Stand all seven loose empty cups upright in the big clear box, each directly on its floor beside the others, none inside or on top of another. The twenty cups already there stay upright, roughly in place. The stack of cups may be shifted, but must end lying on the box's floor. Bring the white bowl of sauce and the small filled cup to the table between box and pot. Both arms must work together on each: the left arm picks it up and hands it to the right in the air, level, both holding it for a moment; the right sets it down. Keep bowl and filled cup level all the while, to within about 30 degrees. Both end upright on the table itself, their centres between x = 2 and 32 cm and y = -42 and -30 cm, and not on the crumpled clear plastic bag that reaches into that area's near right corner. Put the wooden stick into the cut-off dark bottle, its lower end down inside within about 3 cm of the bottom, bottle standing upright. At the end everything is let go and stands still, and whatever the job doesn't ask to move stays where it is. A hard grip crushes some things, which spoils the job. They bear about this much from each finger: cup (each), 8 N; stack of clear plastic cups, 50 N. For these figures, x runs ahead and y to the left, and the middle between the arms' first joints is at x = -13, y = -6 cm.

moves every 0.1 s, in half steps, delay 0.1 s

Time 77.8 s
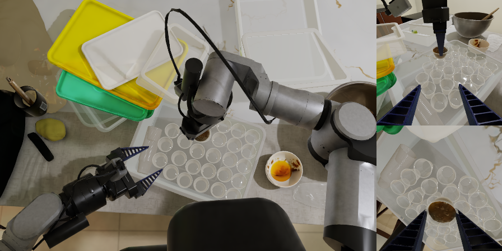C576 R510741302487598489576517563051e574669284 L473735282580531551554500416069e387680197

R624500506500456500500 L485494491
R624500502500456500500 L496498496
R628500503500456500500
R626498502500454500500
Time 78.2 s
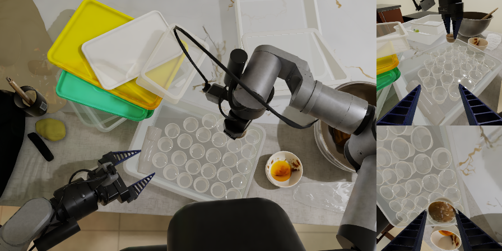C576 R540742303492599485546517587051e592665278 L471735280580531551554500416069e387678193

R626498504500454500500
R626500504498454500500
R618522504498460500500
R610542503500464500500
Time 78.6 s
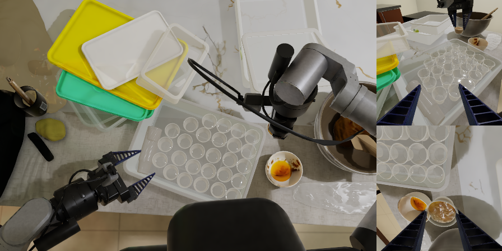C576 R562743304497598483518517597051e603663272 L471734280580531551554500416069e387678193

R566568499500480500500
R524584498
R500576494
R502560496
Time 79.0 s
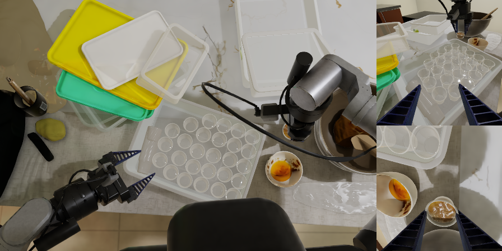C576 R571757304498599483510517598051e606667268 L471734280580531551554500416069e387678193

R498540500
R498528498
R500514500500500500515
R500506498500500500515
